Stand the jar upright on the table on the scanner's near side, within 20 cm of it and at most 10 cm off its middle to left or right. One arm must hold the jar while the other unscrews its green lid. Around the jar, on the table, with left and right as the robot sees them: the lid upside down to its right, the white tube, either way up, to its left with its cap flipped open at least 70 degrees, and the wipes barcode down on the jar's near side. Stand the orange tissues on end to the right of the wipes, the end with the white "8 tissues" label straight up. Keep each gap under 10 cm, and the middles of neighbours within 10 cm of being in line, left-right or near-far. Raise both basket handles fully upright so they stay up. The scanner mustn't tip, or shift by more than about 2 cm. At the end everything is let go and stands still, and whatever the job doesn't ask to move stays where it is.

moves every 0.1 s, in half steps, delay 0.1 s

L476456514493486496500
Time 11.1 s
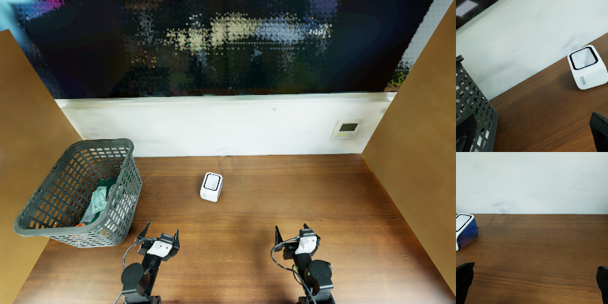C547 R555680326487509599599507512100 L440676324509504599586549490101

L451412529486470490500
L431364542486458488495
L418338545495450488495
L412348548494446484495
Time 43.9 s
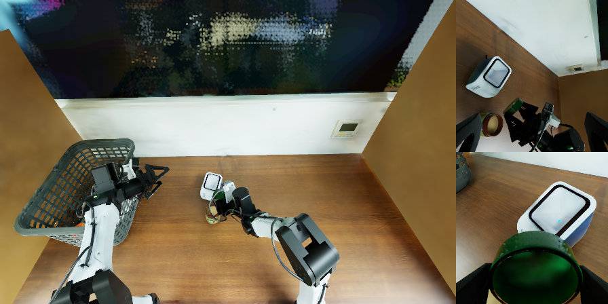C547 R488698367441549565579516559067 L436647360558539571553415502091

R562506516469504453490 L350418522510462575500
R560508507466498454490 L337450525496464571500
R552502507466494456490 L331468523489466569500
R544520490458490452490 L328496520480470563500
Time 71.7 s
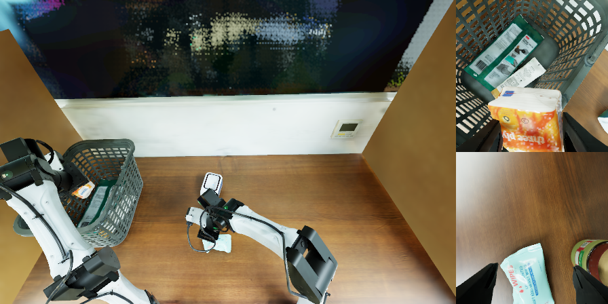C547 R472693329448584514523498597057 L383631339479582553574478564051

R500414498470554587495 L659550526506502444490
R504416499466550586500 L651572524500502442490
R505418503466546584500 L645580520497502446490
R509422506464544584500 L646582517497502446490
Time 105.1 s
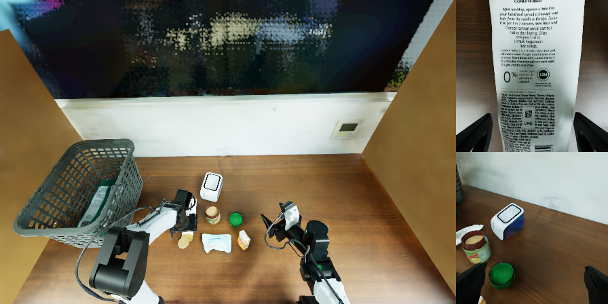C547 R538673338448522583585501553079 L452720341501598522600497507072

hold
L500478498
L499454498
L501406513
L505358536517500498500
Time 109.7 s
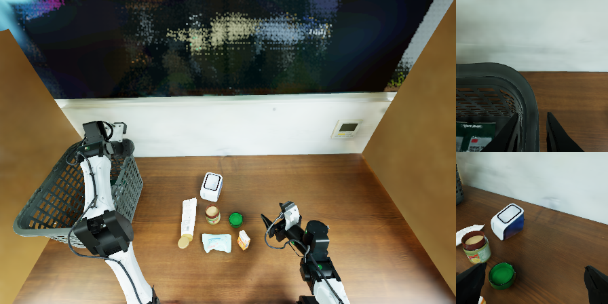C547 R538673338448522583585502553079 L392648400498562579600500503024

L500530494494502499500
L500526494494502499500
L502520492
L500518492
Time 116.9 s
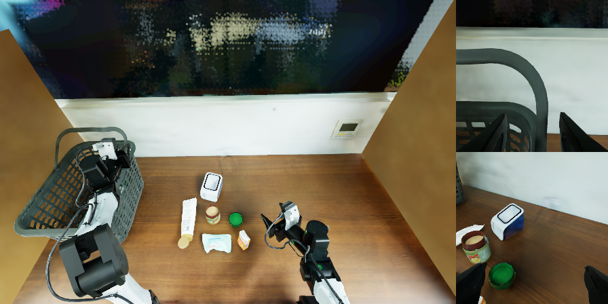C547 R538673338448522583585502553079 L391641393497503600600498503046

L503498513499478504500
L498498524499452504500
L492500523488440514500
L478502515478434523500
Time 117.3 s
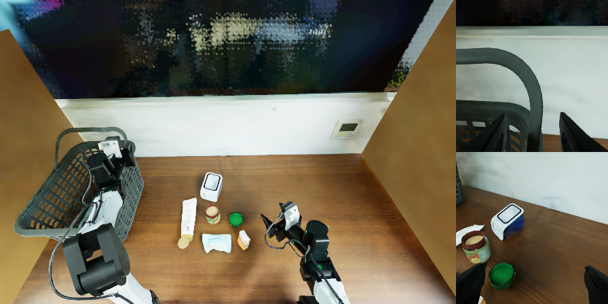C547 R538673338448522583585502553079 L393642395487505599599500513046

L458492502470436536500
L453484498468440544500
L455494497461444546500
L459508500455446546500
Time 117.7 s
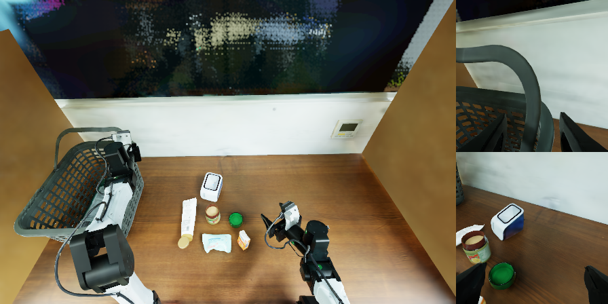C547 R538673338448522583585502553079 L392642397459518590591520537046

L463514501453446546500
L463512499453448546500
L464508495453448546500
L465506491453448546500
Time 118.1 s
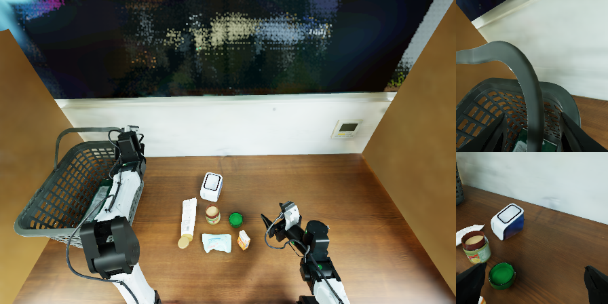C547 R538673338448522583585502553079 L388644398436527572573550547046

L473502491469460533500
L482502491482474522500
L488488481501482504500
L494476476514486493500
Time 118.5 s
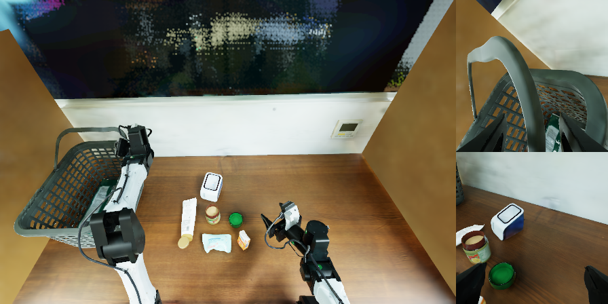C547 R538673338448522583585502553079 L385644397421526556556568548046

L497466470527486484500
L499450465538486481500
L499438454547484477500
L499438446552482474500
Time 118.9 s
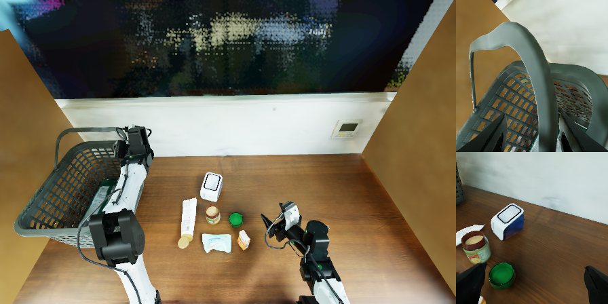C547 R538673338448522583585502553079 L385643394420527553557561555046

L500456442553482470500
L501466440553482470500
L501474440551482470500
L499480440551482470500
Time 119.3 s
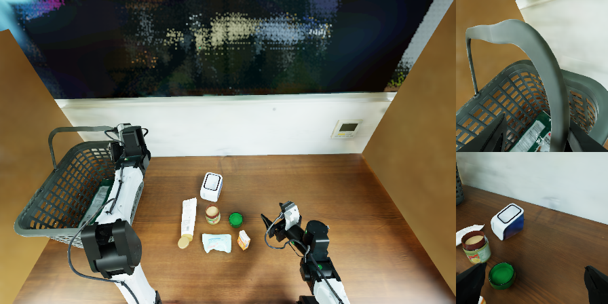C547 R538673338448522583585502553079 L386637387420526554560540570046

L496488441549482471500
L495492445544484472500
L494496451539486475500
L491500454535486478500
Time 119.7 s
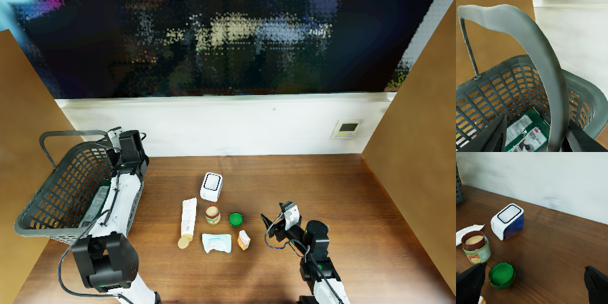C547 R538673338448522583585502553079 L387635380420526554559517579046

L490500466524488486500
L487500476517492490500
L500496484512492495500
L513492483509494496500
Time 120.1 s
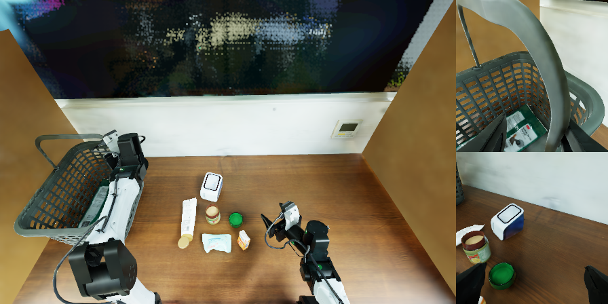C547 R538673338448522583585502553079 L388635377420526554557505582046

L537484466507494498500
L557476446506492500500
L549474422505488495500
L522480405504482493500
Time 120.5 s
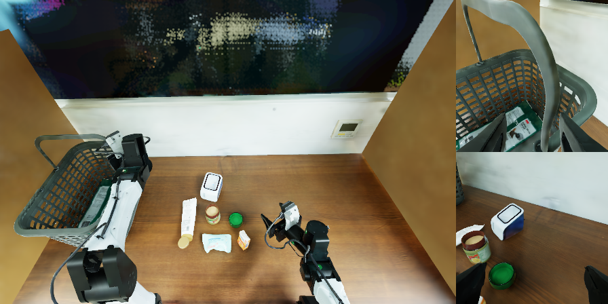C547 R538673338448522583585502553079 L394633373420527554557505582046

L472492383501472488495
L438502371500466484495
L417508365499460479490
L406510365501456480493
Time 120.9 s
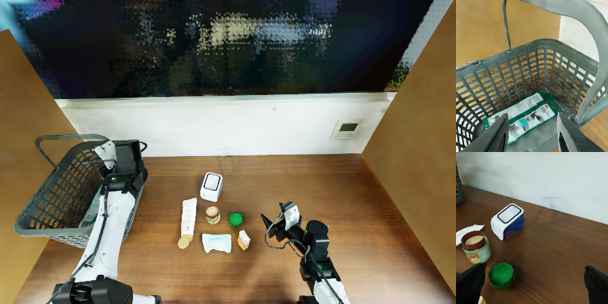C547 R538673338448522583585502553079 L391631354416534543548507588041

L412510374503458478495
L416504377505458479500
L416500377508458477500
L415500379510456478500
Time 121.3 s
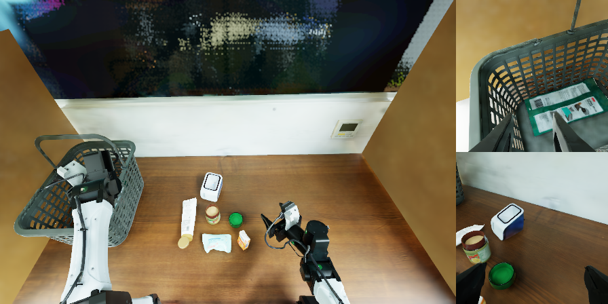C547 R538673338448522583585502553079 L375635330413547518526511596035

L419528395515456475500
L421556412518456471500
L448568452514470477500
L471572484511484482500
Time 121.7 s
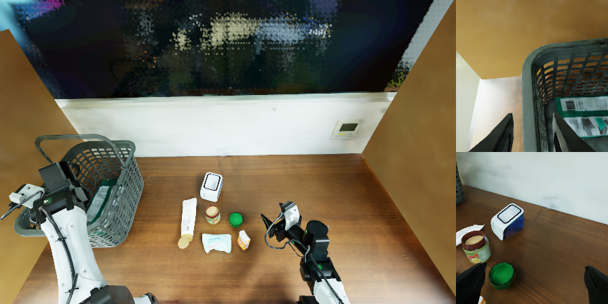C547 R538673338448522583585502553079 L361638311418557499502505600035

L491572504507494489500
L494570500502496492500
L499548496501496494500
L500526492503496497500
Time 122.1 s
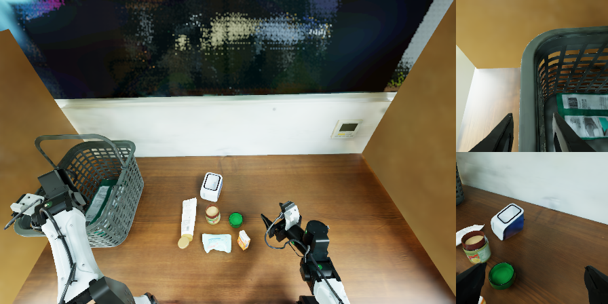C547 R538673338448522583585502553079 L359648312421561498500503600035

L498510491504494499500
L499508489502494500500
L499508489502494500500
L499508489
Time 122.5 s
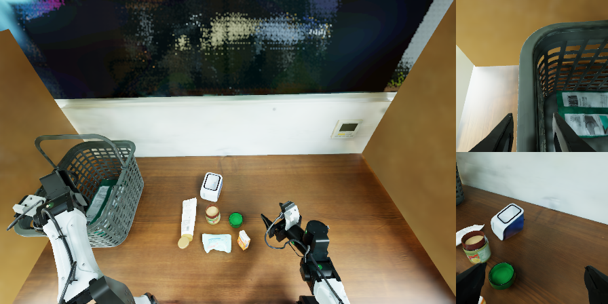C547 R538673338448522583585502553079 L359649312422562498500502600035

L498506491
L498504493
L499502496
hold
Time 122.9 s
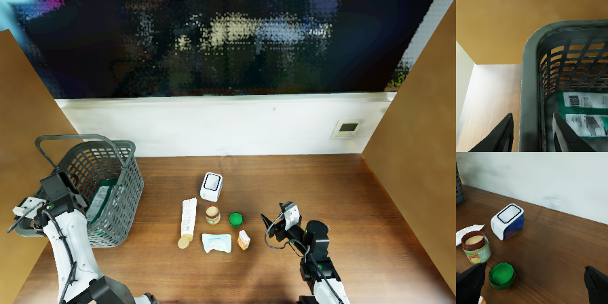C547 R538673338448522583585502553079 L359650311422562497498501600035

hold
hold
L497502497
L497506497
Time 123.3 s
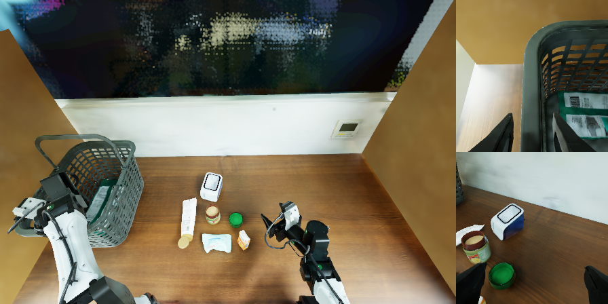C547 R538673338448522583585502553079 L359650310422562497497501600035

L497512497498502500500
L499514498
L500512498
L500512500
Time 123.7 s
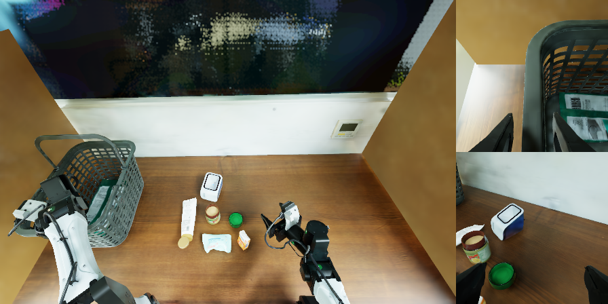C547 R538673338448522583585502553079 L358652310421561497496500600035

L501512502
L501512502
L501510502
L501508502
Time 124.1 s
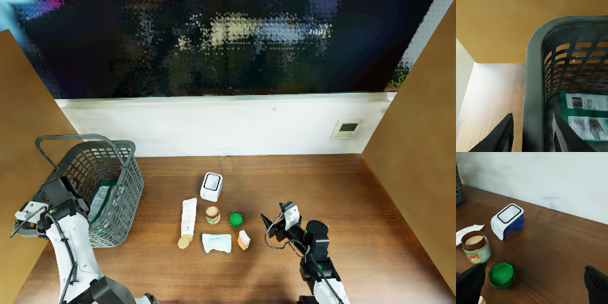C547 R538673338448522583585502553079 L358654310421562496496501600035

L501506502
L501506502
L501504502
hold
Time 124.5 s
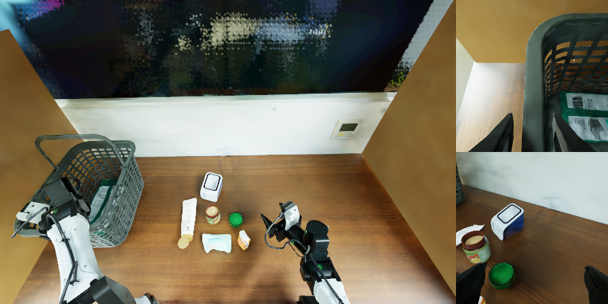C547 R538673338448522583585502553079 L358655310421562496496501600035

hold
hold
hold
L501502502500504498495
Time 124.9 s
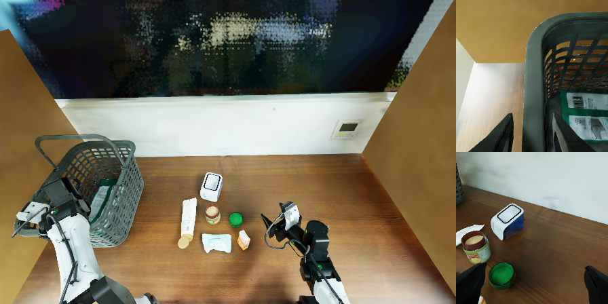C547 R538673338448522583585502553079 L358655310421561497497501600035

L501502502500502498495
L501502502500502498490
L500502502500502498490
L500500502500500500490
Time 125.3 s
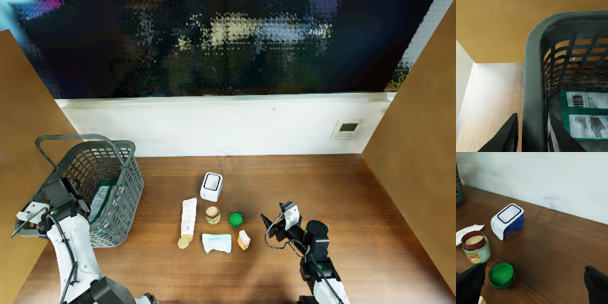C547 R538673338448522583585502553079 L358655310422562497498502600024

L500500502500500500490
L500500500500500500491
L500500500500500500495
L500500500500500500495
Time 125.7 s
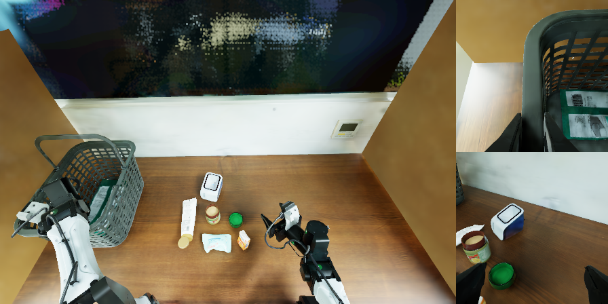C547 R538673338448522583585502553079 L358655310422562498498501600020

L500500500500500500495
L500500500500500500505
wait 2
L500496500498500500500
L500492500494500500500
L500484502487500501500
L500474502484500500500
L495464503477500502500
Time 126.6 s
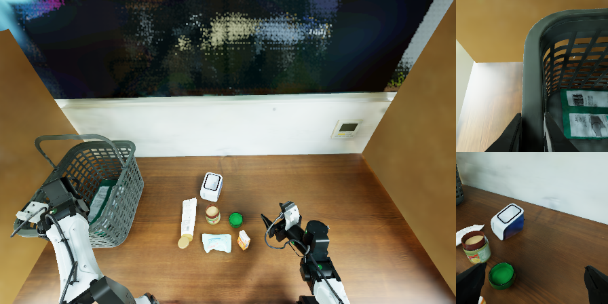C547 R538673338448522583585502553079 L358654309422563496498503600020

L495456505472500503500
L494450509467500506500
L493446513465500508500
L492444515463500507500
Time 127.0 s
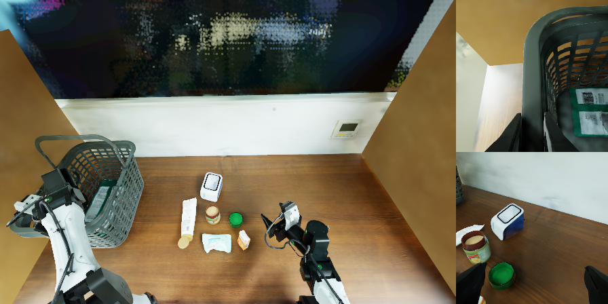C547 R538673338448522583585502553079 L358649310424563488498517599020

L492444516463500507500
L493450519465502508500
L493454519469502509500
L494468517480502507500
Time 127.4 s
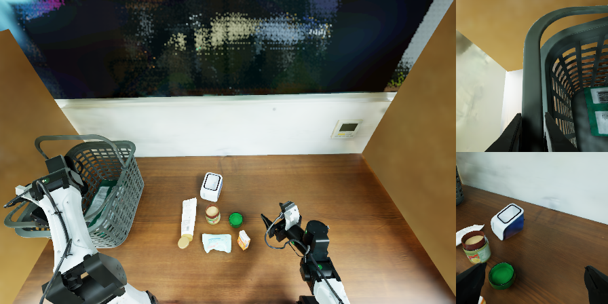C547 R538673338448522583585502553079 L358643311424561477499535594020

L493478513488500507500
L496486509492500506500
L496488509494500507500
L496488507494500507500
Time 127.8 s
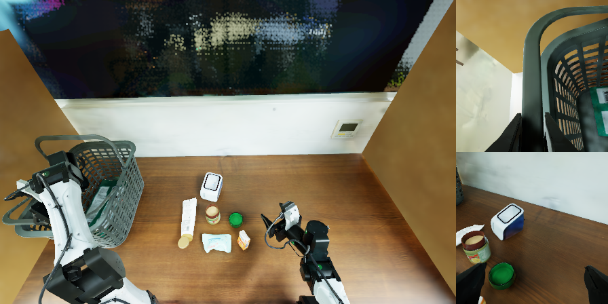C547 R538673338448522583585502553079 L358641312424559474499539592020

L496488507494500507500
L496490507496500507500
L497494505
L497496503
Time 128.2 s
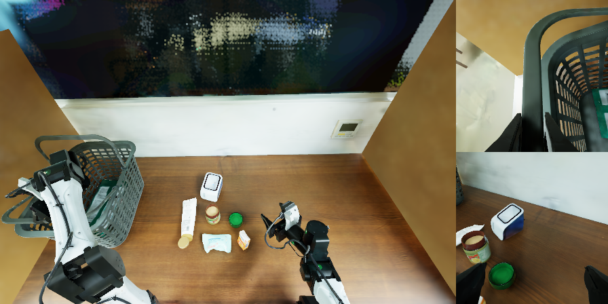C547 R538673338448522583585502553079 L358640312423557472498542591020

L497498503
L497500503
hold
hold
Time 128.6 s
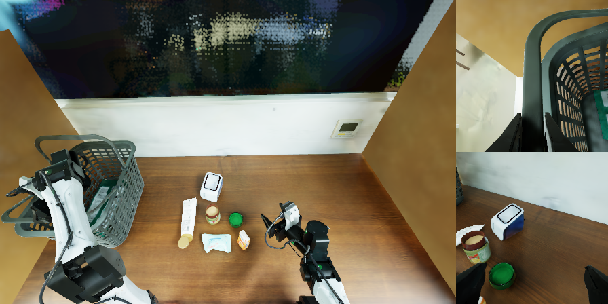C547 R538673338448522583585502553079 L358639313422556472498543590020

hold
hold
L500502500502500499537
L500502500502500499537
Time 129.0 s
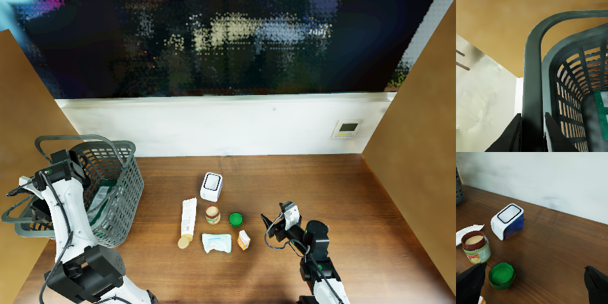C547 R538673338448522583585502553079 L357639313422555472498543590028

L503504497499500496520
L503504497
L502504499
hold
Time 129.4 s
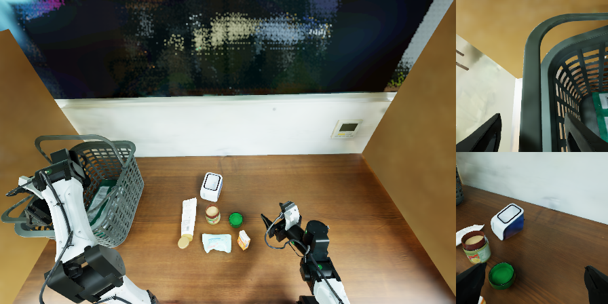C547 R538673338448522583585502553079 L357639313422555472497542591056

hold
hold
L505504503523508498500
L506508508548514498500
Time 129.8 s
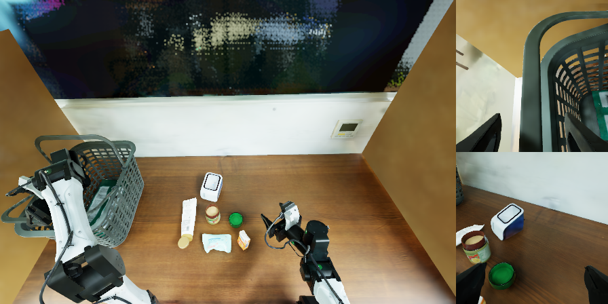C547 R538673338448522583585502553079 L357639314422556474498540592056

L516510500560520492500
L523506489563522489500
L526512496565526490500
L525524506565528488500
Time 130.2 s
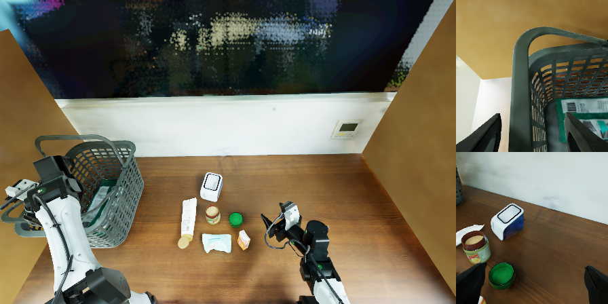C547 R538673338448522583585502553079 L357638315419559500504505600056

L526532511564530485500
L527530515566532486500
L529528518567532486500
L532526519571532487500
